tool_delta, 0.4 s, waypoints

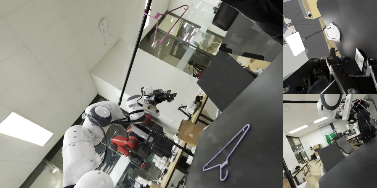R 349 -15 862, 22 50 -84, 23 81 54, 40. Camera 365, 28 -17 94, 52 85 0

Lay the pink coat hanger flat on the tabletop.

R359390494542467460499
